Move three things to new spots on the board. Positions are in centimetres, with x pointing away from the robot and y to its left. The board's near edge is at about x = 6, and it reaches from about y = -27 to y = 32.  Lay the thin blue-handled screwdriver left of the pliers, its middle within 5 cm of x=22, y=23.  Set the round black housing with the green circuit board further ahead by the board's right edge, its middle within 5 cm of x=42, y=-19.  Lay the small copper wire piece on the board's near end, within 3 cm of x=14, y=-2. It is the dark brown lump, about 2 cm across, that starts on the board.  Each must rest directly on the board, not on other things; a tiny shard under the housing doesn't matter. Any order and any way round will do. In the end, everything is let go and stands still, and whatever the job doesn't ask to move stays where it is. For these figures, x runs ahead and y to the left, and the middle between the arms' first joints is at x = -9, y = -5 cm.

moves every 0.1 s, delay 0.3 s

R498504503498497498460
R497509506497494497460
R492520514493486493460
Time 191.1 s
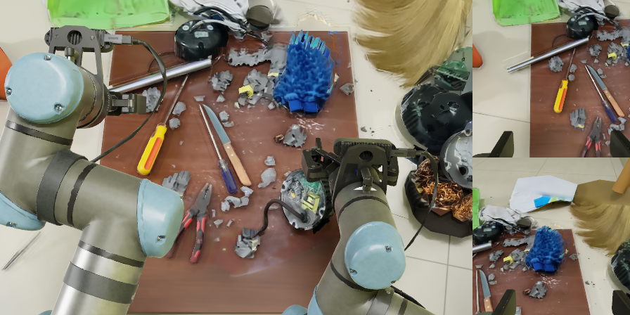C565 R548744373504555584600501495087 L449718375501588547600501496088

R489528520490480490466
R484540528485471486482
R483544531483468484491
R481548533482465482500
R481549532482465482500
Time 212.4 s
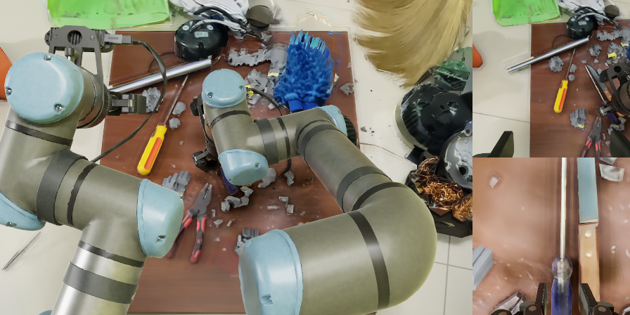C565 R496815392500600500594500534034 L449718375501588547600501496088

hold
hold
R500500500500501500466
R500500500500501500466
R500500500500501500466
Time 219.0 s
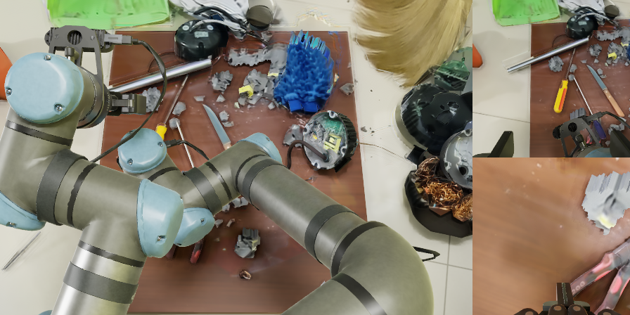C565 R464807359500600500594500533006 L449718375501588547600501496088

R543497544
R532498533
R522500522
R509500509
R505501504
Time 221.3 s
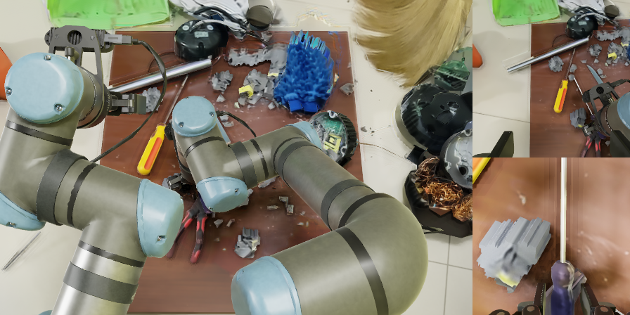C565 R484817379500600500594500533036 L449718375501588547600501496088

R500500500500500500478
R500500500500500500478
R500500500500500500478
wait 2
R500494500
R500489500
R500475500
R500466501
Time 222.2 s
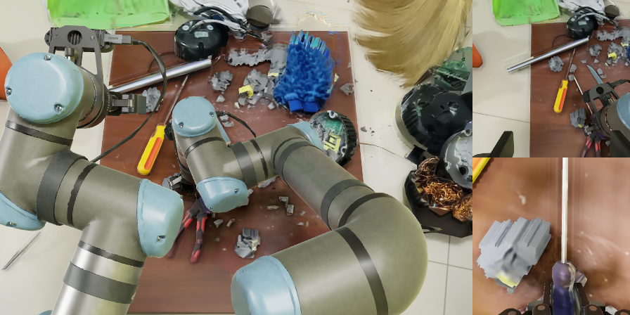C565 R484817379500600500594500533022 L449718375501588547600501496088

R500468501
R500477501
R500489501
R500494501
hold
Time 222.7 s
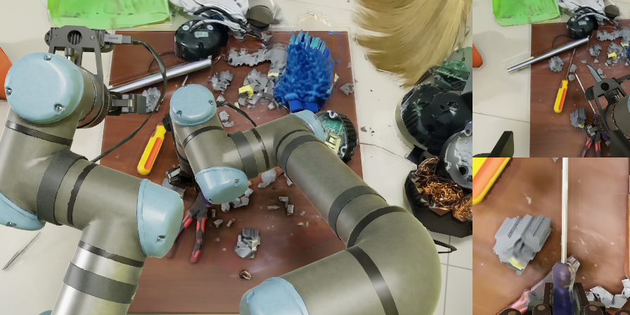C565 R484806379500600499594500533022 L449718375501588547600501496088

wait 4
R495500496
R490500491
R476501475
R466502464
R454504452
R450504448
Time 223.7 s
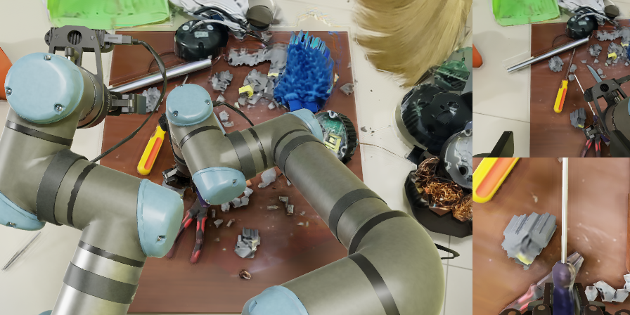C565 R481804377500600500594500533022 L449718375501588547600501496088

R448504445
R449504445
R457508454
R464511463
R479521478
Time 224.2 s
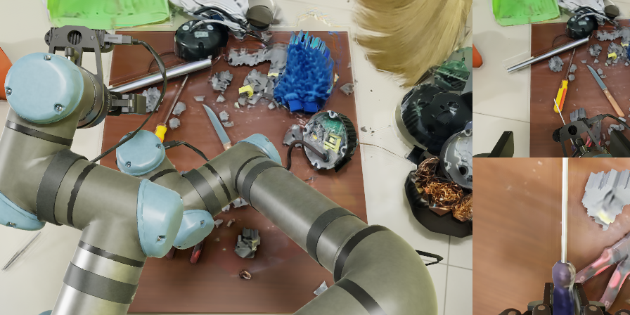C565 R464805357500600500594500533022 L449718375501588547600501496088

R487529486
R496528495
R498522497
R500514499
R500513499
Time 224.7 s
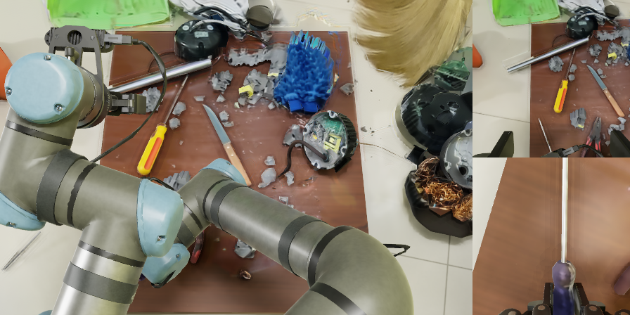C565 R450813342500600500594500533022 L449718375501588547600501496088

R500507499
R500505499
R500502499
R500501499
hold
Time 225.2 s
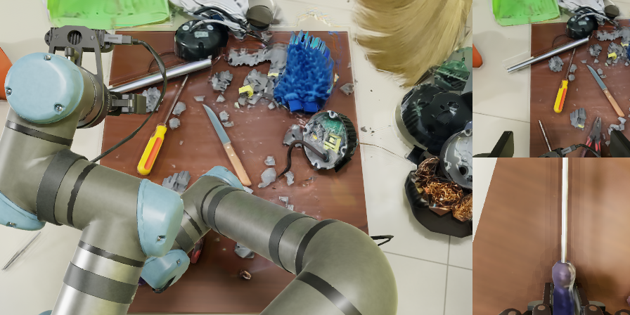C565 R449819342500600500594500533022 L449718375501588547600501496088

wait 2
R500501499500500500520
R500501499500500500520
R500501499500500500520
R500500500500500500514
R500495500
R500489500
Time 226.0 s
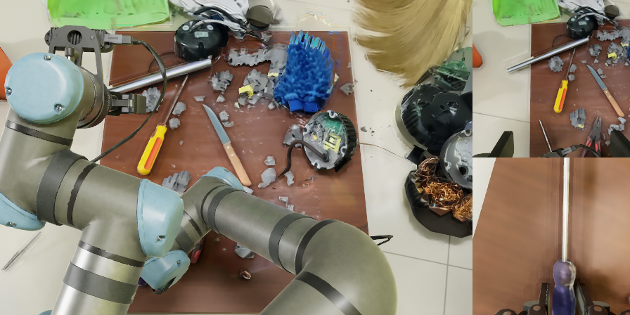C565 R449819342500600500594500533034 L449718375501588547600501496088

R500478501
R499472501
R499463501
R499459501
R500465501
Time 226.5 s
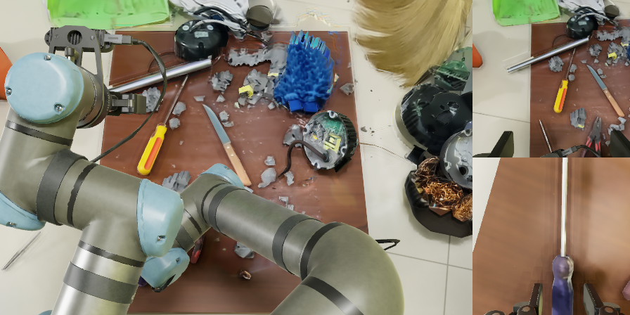C565 R450815341501600500594500533042 L449718375501588547600501496088

R500476500
R500489500
R499494501
hold
hold
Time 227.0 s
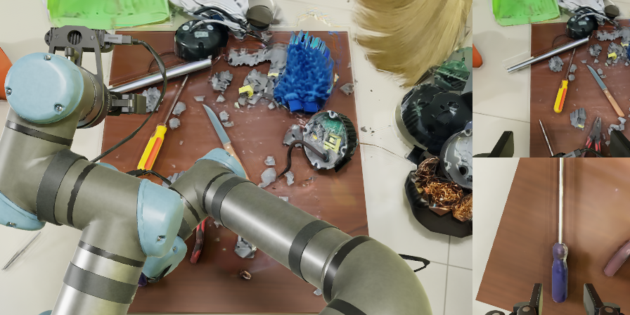C565 R450802341501600500594500533042 L449718375501588547600501496088

hold
hold
hold
hold
hold
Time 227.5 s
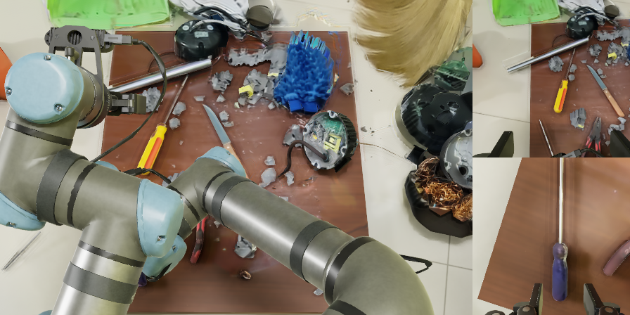C565 R449801341500600500594500533042 L449718375501588547600501496088

hold
hold
hold
hold
hold
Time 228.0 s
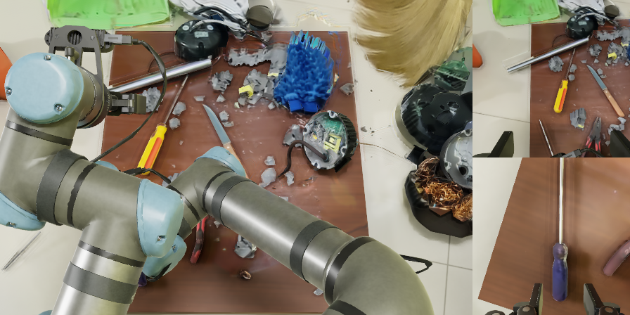C565 R449801342500600500594500533042 L449718375501588547600501496088

hold
hold
hold
hold
hold
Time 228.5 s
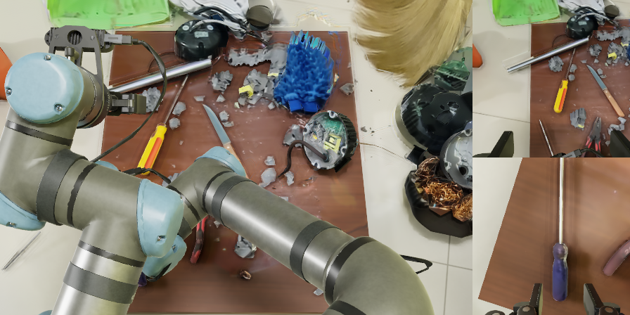C565 R449800342500600500594500533042 L449718375501588547600501496088

done
